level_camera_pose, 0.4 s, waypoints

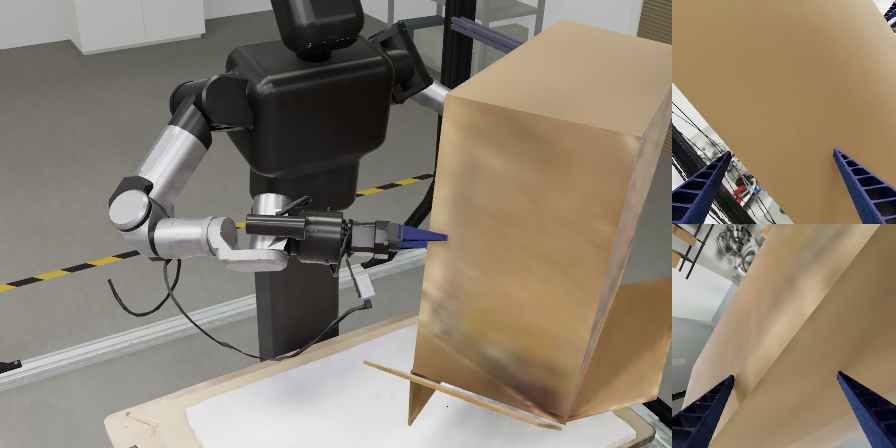R 171 714 1167, 99 7 -11, 4 61 79, 103. L 418 726 1555, 17 -24 -96, -78 57 -28, 103. Camera 1223, 0 50 86, 100 0 0
R543679542599507489504561579103 L605682639517476404422557472103

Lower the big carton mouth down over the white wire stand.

R544683546600506493502561579103 L600686636510474404422558476103
